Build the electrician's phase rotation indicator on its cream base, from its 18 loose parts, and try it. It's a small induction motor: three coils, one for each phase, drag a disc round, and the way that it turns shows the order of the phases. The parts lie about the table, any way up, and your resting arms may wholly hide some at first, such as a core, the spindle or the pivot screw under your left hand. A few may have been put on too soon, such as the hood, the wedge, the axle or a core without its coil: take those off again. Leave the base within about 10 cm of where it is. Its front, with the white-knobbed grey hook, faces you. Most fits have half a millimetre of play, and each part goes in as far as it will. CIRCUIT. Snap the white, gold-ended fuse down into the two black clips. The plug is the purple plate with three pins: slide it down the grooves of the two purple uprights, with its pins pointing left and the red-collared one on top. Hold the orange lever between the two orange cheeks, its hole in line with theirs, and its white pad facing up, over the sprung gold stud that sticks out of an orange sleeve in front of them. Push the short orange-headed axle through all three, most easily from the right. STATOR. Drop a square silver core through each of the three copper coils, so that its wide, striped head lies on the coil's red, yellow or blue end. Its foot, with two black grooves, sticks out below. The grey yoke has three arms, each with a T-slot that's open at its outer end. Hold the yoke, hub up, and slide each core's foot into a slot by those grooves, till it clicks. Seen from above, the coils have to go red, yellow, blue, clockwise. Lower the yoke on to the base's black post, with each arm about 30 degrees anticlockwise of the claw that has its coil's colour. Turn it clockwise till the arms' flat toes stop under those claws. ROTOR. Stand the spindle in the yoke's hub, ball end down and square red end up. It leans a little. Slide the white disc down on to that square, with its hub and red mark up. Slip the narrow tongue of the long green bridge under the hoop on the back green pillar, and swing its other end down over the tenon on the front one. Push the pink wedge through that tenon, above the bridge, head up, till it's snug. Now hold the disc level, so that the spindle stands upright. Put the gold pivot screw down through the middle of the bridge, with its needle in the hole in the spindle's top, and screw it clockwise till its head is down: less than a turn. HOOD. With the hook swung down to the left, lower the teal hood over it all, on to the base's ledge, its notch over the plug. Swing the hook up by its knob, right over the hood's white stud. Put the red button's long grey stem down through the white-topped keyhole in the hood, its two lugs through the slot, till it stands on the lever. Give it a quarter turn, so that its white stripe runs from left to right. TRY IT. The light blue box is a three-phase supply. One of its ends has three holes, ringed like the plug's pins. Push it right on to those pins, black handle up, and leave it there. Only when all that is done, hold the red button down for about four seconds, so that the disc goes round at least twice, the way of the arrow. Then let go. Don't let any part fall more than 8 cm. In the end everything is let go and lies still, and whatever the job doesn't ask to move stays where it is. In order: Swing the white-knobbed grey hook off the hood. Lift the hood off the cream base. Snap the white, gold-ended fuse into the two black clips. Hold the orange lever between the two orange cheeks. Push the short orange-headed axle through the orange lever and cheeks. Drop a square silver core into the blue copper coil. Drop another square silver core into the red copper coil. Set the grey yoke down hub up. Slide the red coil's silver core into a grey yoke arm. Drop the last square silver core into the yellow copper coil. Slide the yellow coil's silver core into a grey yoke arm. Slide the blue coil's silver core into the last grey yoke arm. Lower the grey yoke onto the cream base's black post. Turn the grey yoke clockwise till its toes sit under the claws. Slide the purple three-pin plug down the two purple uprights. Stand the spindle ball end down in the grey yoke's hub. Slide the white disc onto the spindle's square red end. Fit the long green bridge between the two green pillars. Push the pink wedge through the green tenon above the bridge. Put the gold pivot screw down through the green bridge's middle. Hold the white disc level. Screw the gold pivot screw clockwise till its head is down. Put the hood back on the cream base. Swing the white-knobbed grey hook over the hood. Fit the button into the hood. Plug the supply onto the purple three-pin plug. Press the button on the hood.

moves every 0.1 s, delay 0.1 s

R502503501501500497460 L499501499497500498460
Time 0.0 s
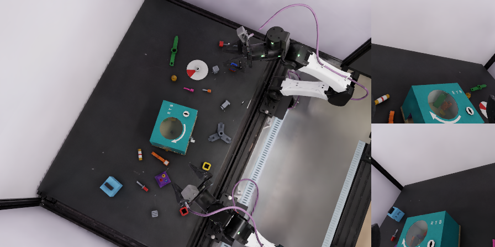C578 R536757365403521493505553585088 L499767259432514572563461567087

R505506502503500494460 L499503497494500497460
R508510502505500488460 L498504496488500494460
R511510502508500484481 L499499494484500493482
R513507502511499481487 L501495494481502493488
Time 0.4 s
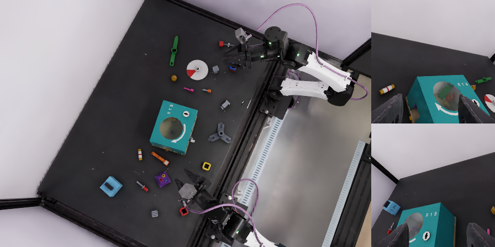C578 R537762365405531492510551585033 L498771259433526570560462571033

R515508502513499479500 L502498493478502491500
R517512503514500476500 L502503492476502490500
R518515503514500475500 L502506490475502489500
R519515503515500474500 L503507489474501489500
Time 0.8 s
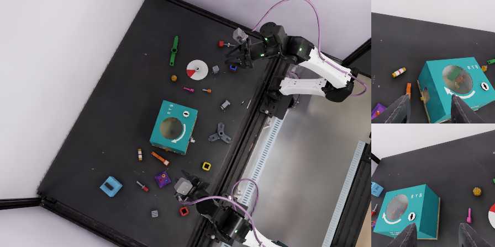C578 R540765365414551495518540590031 L497770258439547564557471576031

R520515505515500474500 L504507488474501489500
R520514506515500474500 L505506487473501489500
R521514507515501474500 L503505485473500490500
R518510506512501481500 L503503486480500493500
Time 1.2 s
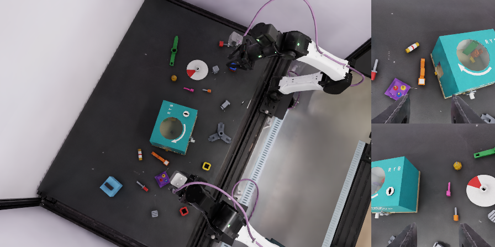C578 R543770366428569499525527593031 L497772257447566553556480581031

R518508506512501484500 L504503486483500495500
R518504507511501487500 L504502486485500496500
R515501506511500487500 L504497487486500497500
R511500506509500490500 L502494490489501498500
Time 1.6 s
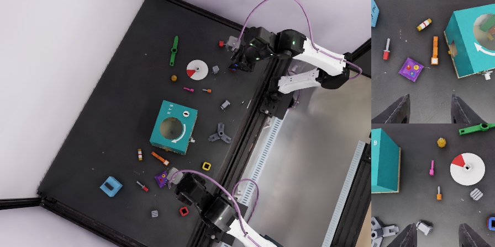C578 R547774366443582506529513595031 L497775255454580539555491583031

R511500506508500491500 L502496490490500498500
R511500506508500492500 L502497490490501498500
R511499505508500492500 L502495490490501498500
R509497504507499494500 L502494492492501499500
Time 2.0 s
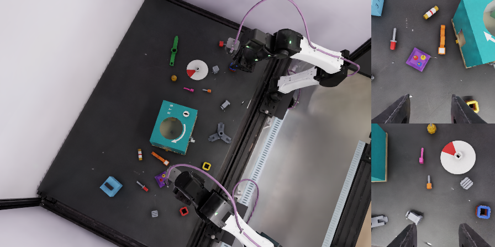C578 R549777367451587509530506595031 L497776254459585531554496584031

R507496504506500496500 L502494494495501500500
R505493504505500498500 L503494494497500501500
R504492503504500500500 L502492495
R503491503504499501500 L501492496
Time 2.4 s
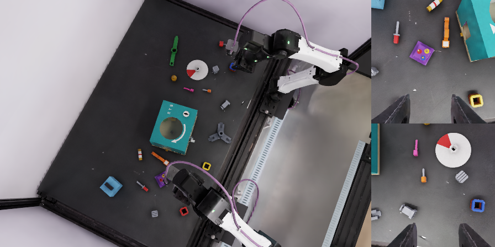C578 R550778367454588511530504595031 L497777253461588528555498584031

R502492503504499501500 L500491497
R502492502503499501500 L500492497
R502495501 L500496498
R501498501 L501499499
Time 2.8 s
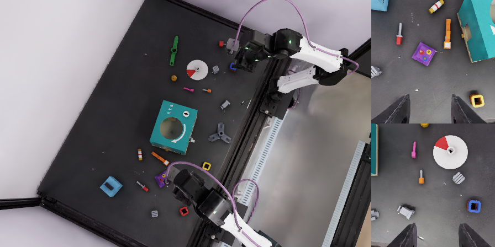C578 R551776368453588513529501596031 L497775253459587527554499584031

hold
hold
hold
hold
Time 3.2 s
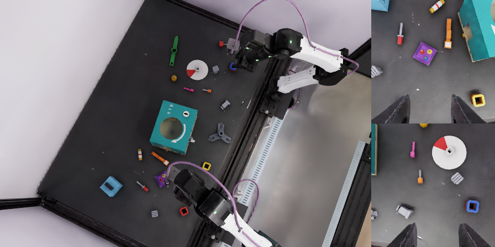C578 R551776368454588513529500596031 L497775253459587527555500584031

R496505493499502502493
R493511485498503503493
R488519475497505507495
R483527471494508509500
R480526475494511511500
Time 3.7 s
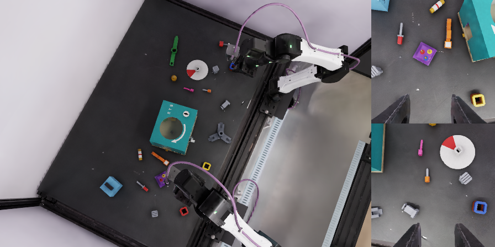C578 R550780360452587511525502597025 L497775253459587527555500584031

R476523475492514513500
R473522474490515515500
R472524471488516517500
R477516481490514514500
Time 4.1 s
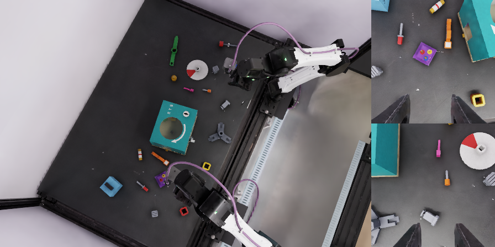C578 R546788352447584509529508595025 L497775252459587527555500584031

R477515481488515515500
R475515478486515517500
R477520474486513516500
R476522470483512516500
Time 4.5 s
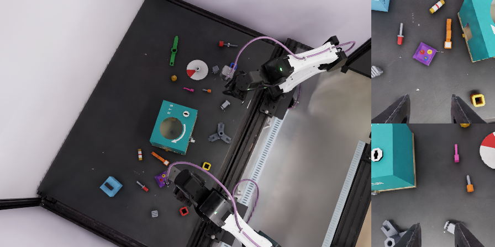C578 R542794344439579506535520592025 L497775252459587527555500584031

R474519470481513518500
R476516474482512516500
R476517472480512516500
R474516470478512516500
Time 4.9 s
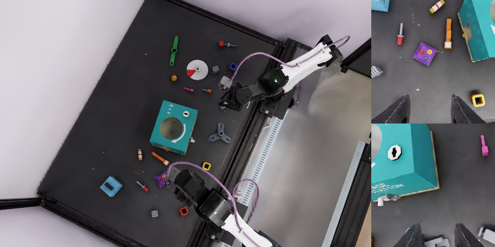C578 R538801335431572500537535586025 L497775252459587527555500584031

R477516474481510513500
R478518472479509513500
R476516470477509514500
R480514474479508512500
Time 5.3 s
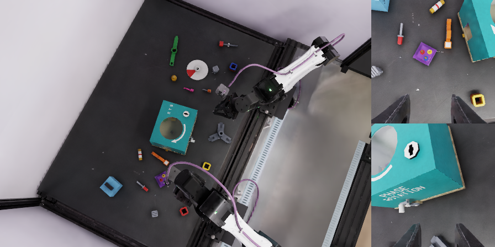C578 R532808325423564493538554575025 L497775252459587527555500584031

R480516471478507511500
R479515470475507511500
R481514473477506510500
R481517471477505509500
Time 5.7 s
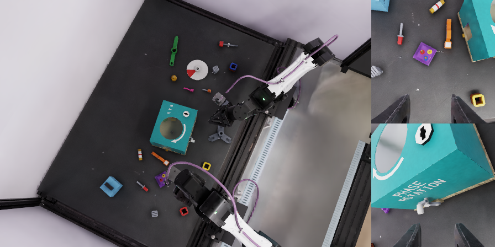C578 R528815318420559487537566566025 L497775252459587527555500584031

R481514468475505510500
R482513466476504509500
R484514470478503508500
R486508476480503507500
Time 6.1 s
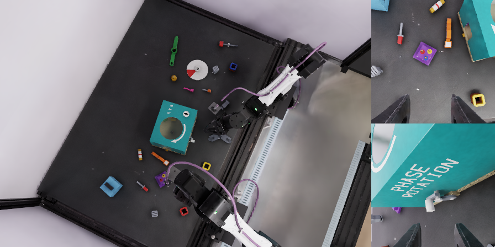C578 R524823309418553480536576553025 L497775252459587527555500584031

R488505480482502507500
R492504483484502506500
R495503487487501505500
R496504491490501503500
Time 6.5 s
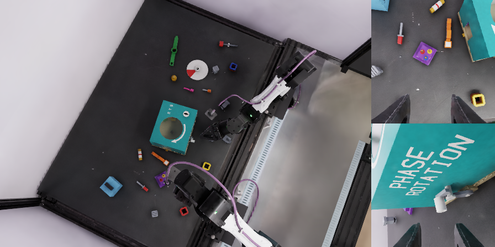C578 R520826302415546476534584542025 L497775252459587527555500584031

R496504495492501502500
R496506497494500501500
R496507498495500501500
R495507498495500501500
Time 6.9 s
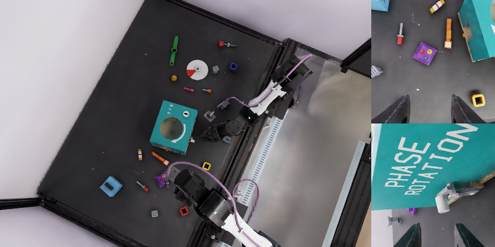C578 R518828301414545475533585540025 L497775252459587527555500584031

R495506497495500501500
R496503497495500501500
R497500497495500502500
R497497497494500502500
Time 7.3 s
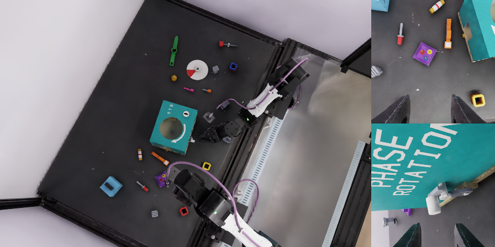C578 R518830301414545475533585540025 L497775252459587527555500584031

R497497498495500502500
R498498499495500501500
R498498499495500501500
R499499499496500500500
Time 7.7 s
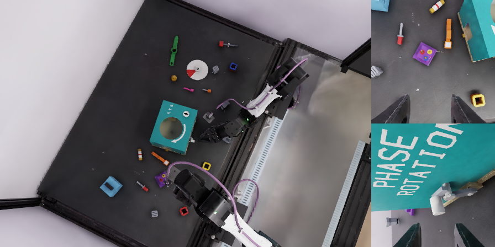C578 R517829300414543474532587538025 L497775252459587527555500584031

hold
R500502502
R500502502
R500502502
